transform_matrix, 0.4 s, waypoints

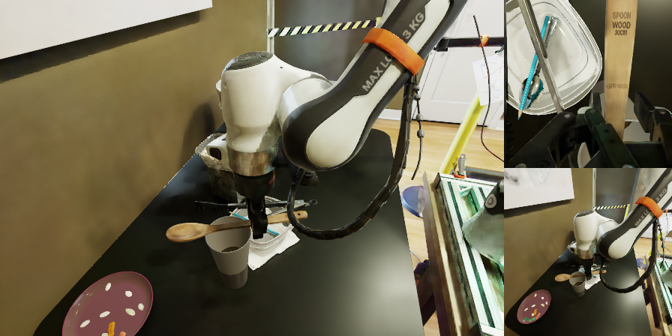R 512 215 170, 0 0 -100, -51 86 0, 39. Camera 358 562 604, 33 -74 -59, -92 -38 -5
matrix: -0.862 -0.507 -0.001 0.512 -0.507 0.862 0.005 0.215 -0.002 0.005 -1.000 0.170; gripper: 0.039

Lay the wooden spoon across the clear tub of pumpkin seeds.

matrix: -0.864 -0.504 0.002 0.509 -0.504 0.864 0.002 0.210 -0.003 0.001 -1.000 0.169; gripper: 0.038
